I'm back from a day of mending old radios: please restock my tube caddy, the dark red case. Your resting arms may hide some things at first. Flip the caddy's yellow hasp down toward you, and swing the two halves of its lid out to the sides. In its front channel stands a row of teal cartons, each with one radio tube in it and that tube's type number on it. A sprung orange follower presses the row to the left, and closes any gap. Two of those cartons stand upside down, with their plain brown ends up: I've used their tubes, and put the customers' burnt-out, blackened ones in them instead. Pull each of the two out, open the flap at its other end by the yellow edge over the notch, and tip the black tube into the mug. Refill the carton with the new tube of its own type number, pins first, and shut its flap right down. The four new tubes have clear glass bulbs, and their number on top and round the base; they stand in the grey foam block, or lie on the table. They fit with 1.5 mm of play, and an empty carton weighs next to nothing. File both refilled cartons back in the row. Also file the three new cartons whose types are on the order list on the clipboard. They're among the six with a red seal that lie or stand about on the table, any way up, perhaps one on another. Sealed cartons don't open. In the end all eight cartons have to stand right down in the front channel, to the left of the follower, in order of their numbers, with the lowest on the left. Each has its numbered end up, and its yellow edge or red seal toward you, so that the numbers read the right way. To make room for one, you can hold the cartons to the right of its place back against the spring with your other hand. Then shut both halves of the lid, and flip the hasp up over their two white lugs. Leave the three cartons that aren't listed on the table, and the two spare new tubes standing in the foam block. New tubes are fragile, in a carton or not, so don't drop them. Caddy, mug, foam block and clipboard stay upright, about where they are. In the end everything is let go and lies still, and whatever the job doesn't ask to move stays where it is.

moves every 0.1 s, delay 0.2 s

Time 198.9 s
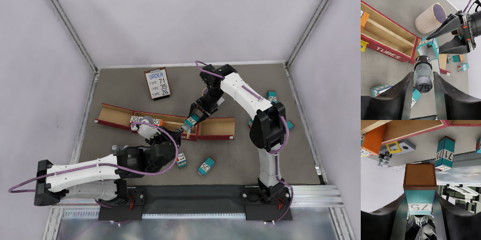C561 R503701355457586475574518435036 L487683334519535592575435509030

hold
hold
hold
R497499497
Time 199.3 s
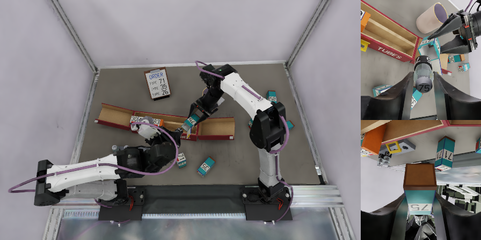C561 R503701355457586475574518436036 L487683334519535592576435509030

R494498494
R491497492
R489496490
R490496491
R493496494
R497496497
R498496498
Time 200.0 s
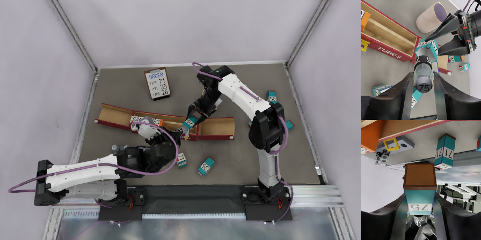C561 R501701352457586473575518437036 L487683333519535591576435509030

R498496498
R498496498
R498496498
R499496497
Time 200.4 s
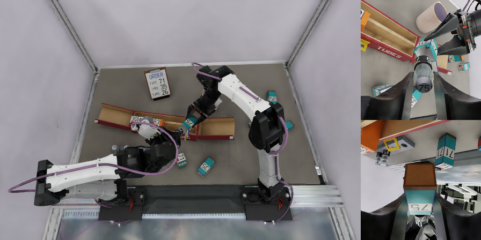C561 R501701353457586474575518436036 L487683333520536591576435509030

R501496497
R502497498
R502498500
hold
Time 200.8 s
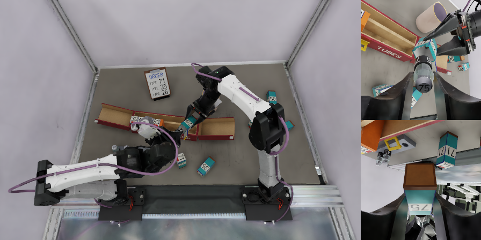C561 R500700352457586474574518435036 L487683333520536591576435509030

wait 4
R498500497
R495498493
R494496491
R492494489
R495491492
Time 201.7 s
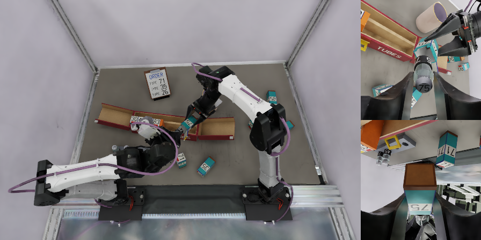C561 R500700351457587475574518435036 L487683333520536591576435509030

R499490495
R500492497
R501494498
R499495496
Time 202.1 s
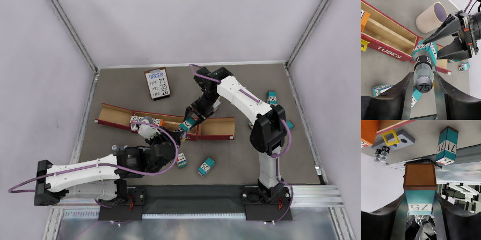C561 R499698349457587474575518436036 L487683333520536591576435509030

R498494494
R497493493
R496493492
R497494493
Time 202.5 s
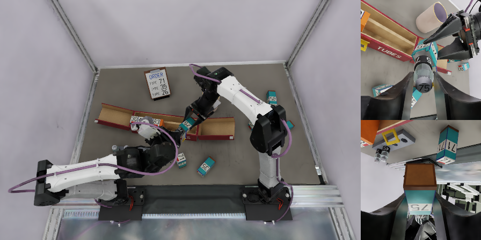C561 R499698349457587475574518436036 L487683333520536591576435509030

R498496495
R499497497
R500498497
R500497497
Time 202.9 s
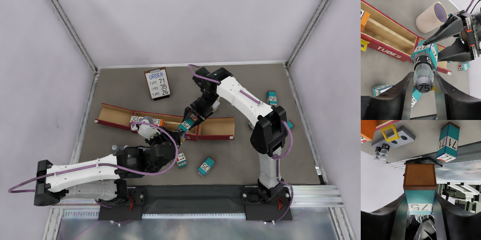C561 R498697348457587475574519436036 L487683333520536591576435509030

R500497497
R499497498
R500498498
hold
hold
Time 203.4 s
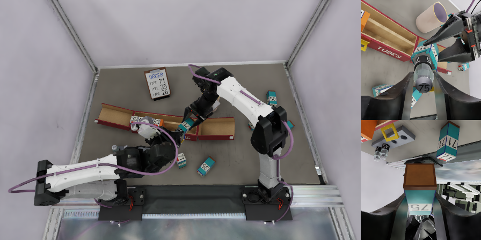C561 R498696347457587475574518435036 L487683333520535591576435509030

hold
R498500498
R495500497
R493499495499499501490
R492499494499499502490
R492498494497498504490
R491496492496497505490
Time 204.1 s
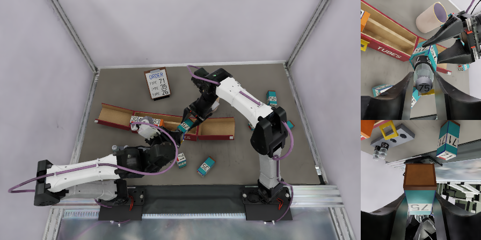C561 R497696346457587475574518436036 L487683333520536591576435509030

R489495491495496507490
R488494489494495508490
R490496491495496507490
R493498494496496505490
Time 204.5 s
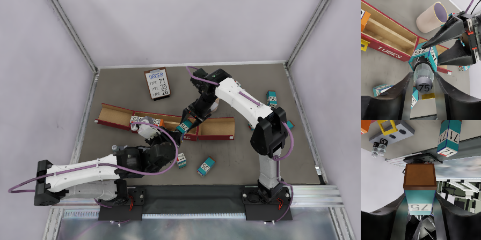C561 R495695344455585473575519436036 L487683333520536591576435509030

R495500497497497504490
R496501498497497503490
R496501498497497503490
R496501498497497503490
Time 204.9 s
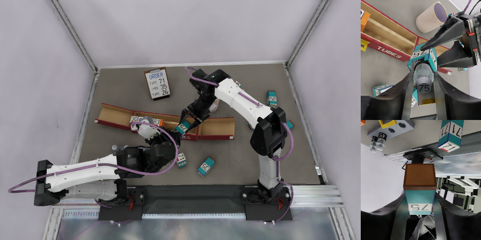C561 R494694343454584471575519437036 L487683333520536591576435509030

R496501498497497503490
R496501498497498503490
R496500499497499502490
R497499499
R498499500
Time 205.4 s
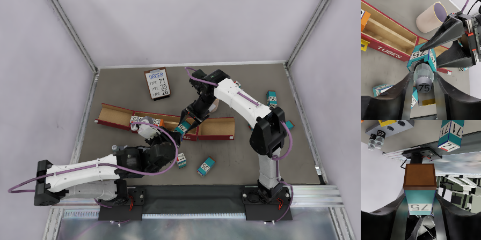C561 R494694343453583469576520438036 L487683333520536591576435509030

R499498500
R499498500
R499498500 L502499501
R499498500 L502499501
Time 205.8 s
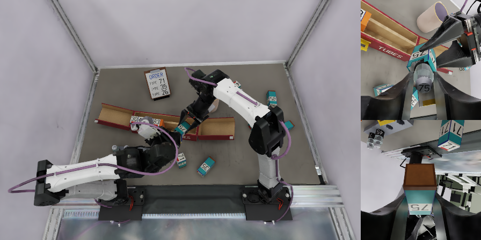C561 R493695342453582467576519438036 L487683333519536591576436509030

R499498500
R499498500
R499498500
hold
L501500500500500499515
L501500500500500499515
L501500500500500499513
L499503499
L498504499
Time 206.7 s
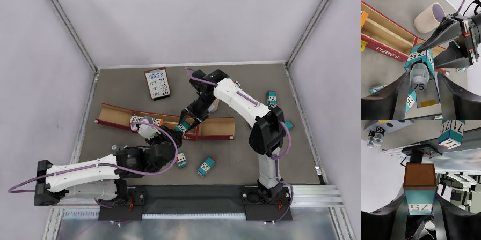C561 R493694342452581467576520438036 L487682334520535592574434509043

L498504499
L498504500
L498504499
L498504499
L494498492
L490492485
L486487478
R501501503 L482480477
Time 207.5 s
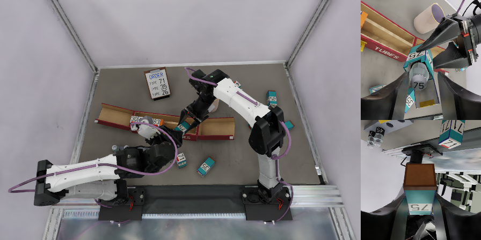C561 R493694342452581467576519438036 L488682333520535591575434509044

R503501505 L476484484502500501484
R503501505 L471492491503500502484
R503501504 L474499497503500504488
R502501504 L480503500503499505500
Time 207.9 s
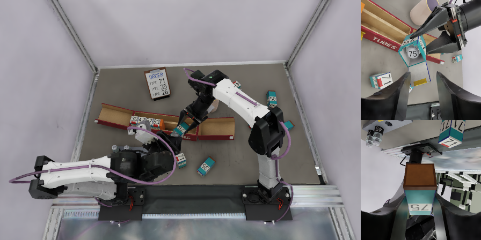C561 R492694341452581466576519438036 L487677325526535590573432506035

R502501503 L488509501502499507500
R501501502 L491512501502499508500
R502501502 L491512501502499508500
R502501501 L491510501502499508500
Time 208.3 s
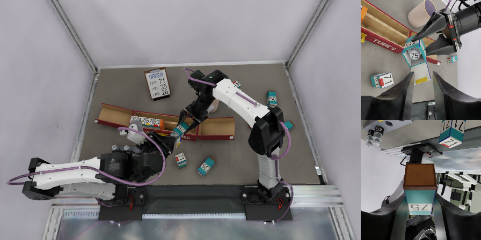C561 R492694341452581466576519438036 L483674325527534590571429505029

R502501501 L492508501501499507500
R502501501 L494504501501500505500
R501501501 L496503501501500503500
L498501500
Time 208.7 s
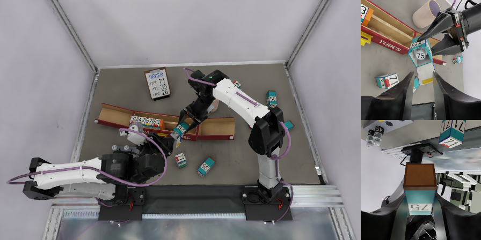C561 R492694341452581467576519438036 L482677325524534591574433505029

hold
L500498500
L500498500
L501498500
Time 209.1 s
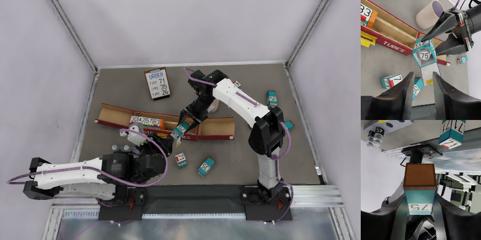C561 R492694342452581467576519438036 L481678325523534591576435505029

L501498500
hold
hold
hold
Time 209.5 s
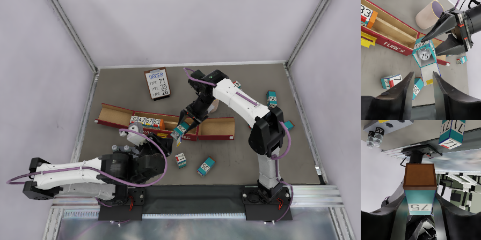C561 R492694342452582467576519438036 L480677325523534591576435505029

hold
L511502493499500500471
L520505485499500500471
L529508480499499500482
L531508480
L523506492500496496500
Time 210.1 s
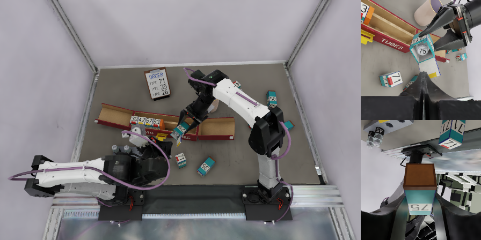C561 R492694342452582467576519438036 L484679322525535590577436503000

L515503503500495494500
L511500513501495493500
L512504518501496494500
L510507514501497497500
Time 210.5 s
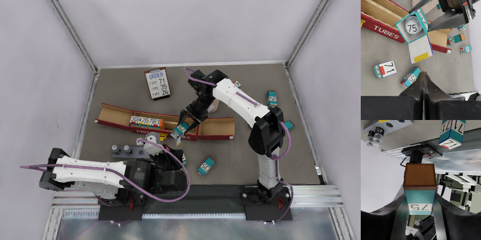C561 R492694342452582467576519438036 L492683318525536590578438503000

L507506508
L500500505
L491498508
L484496511
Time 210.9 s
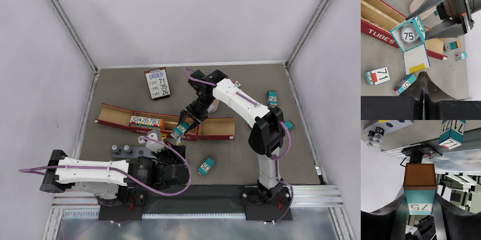C561 R492694342452582467576519438036 L494684322523534591576435505000

L481494511
L480494511
R501500498 L481496511
R501500498 L485500514499502502500
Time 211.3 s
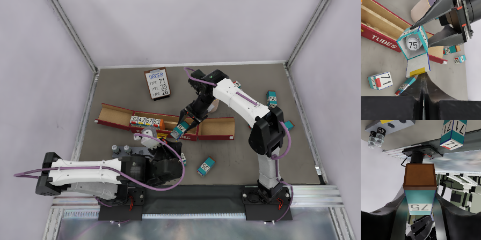C561 R492694342452582468576520438036 L490682325523533592575434505000

R501500498 L488503517499503502500
R501500498 L495507517499503502500
R501500498 L501508516499504502500
R501500498 L509508513499504501500
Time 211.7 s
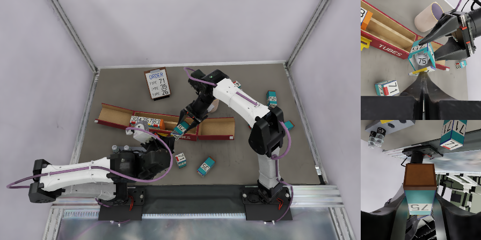C561 R492694342452582468576520438036 L484681330521533592575434506000

R501500498 L511509512498504500500
L511507508498504500500
L509505504498504499500
R499499498 L508503501499503499500
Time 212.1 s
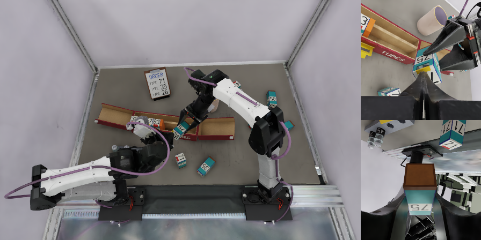C561 R493694342452582468576520438036 L483683335521533592576436506000

R499499498 L507503500499503499500
R498499498 L506503500
R498499498 L506503500499502498500
R498499498 L500496490
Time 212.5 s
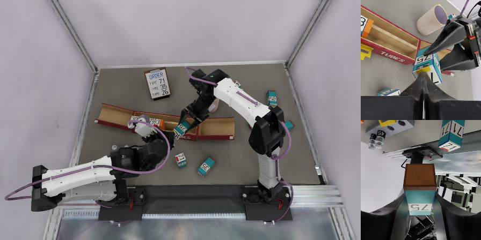C561 R493695343453582468576519438036 L484683335522534592577436505000

R497498498 L493488480
R508513493506491496490 L505496474500502509520
R519528490513483490490 L515504474503501520520
R531544488519474484490 L529515479509501529538
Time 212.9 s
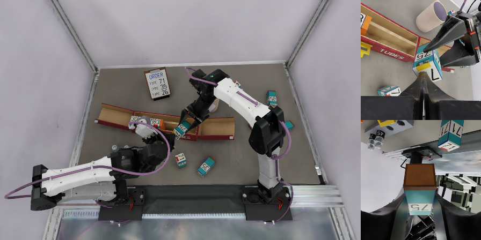C561 R494695343453582468576519438035 L485684332525535590577437503001

R541555488522469479490 L535528481513501536522
R544553491523466479490 L533532482517502538532
R544549494523465479490 L530522485519503534519
R533533501518474485490 L525516490520503530526
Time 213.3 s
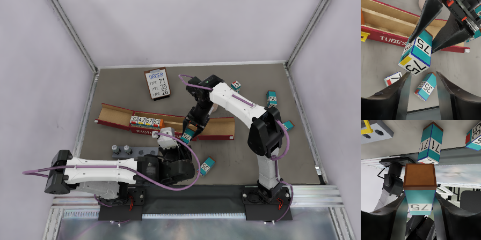C561 R500705337469589468590516459035 L497694323521538590593464493041

R523520507514484490490 L519516494520503528514
R515510511511492494490 L508504499516501520510
R512508510509496495490 L502491502513500511500
R510506509507498496490 L498480503510500504500
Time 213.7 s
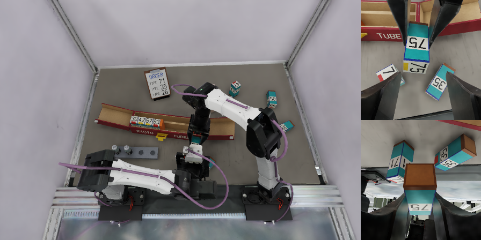C561 R507713334486595472598509483036 L506707318516533593599496485069

R509506508507499496490 L498477503508500501500
R507504507506499497490 L498479502507500501500
R506502506504500498490 L498480502506500501500
R503500504503500499490 L498482501506500500500
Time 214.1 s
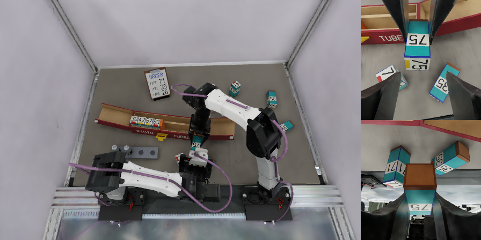C561 R508715336489596476599507486036 L507708319514530594599503484069

R501500502 L497486501504500500500
L497491501
L498495501
hold
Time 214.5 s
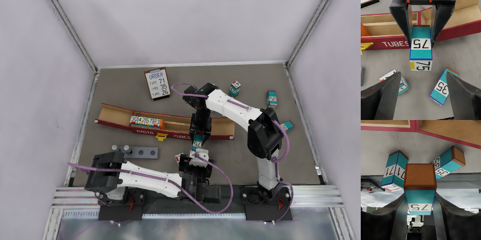C561 R510715337491597479599507487036 L507704319514525596599504484069

hold
L500502500
L501502500
L501502500
L501502500
L500502500
L500502500
L500502500
L500502499
L502509510
L503516521500500501500
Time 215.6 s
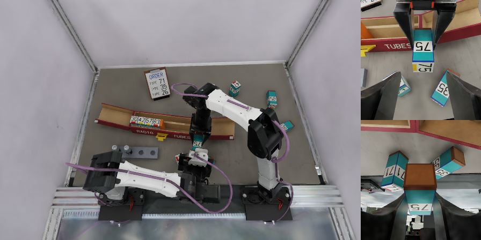C561 R510715337491597479599507487036 L506703319514524596599505484069

L504522530
L505524533499501502500
L510516521499503500500
L511508509498504498500
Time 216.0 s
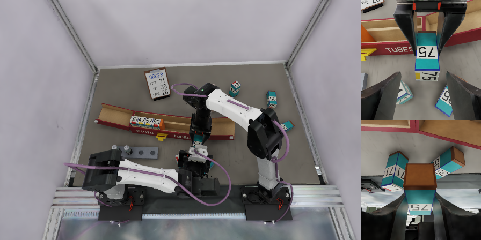C561 R510715337491597479599507487036 L505707325512523597599507486069

L511503501498504497500
L506504499498503498500
L503505499
L501505499
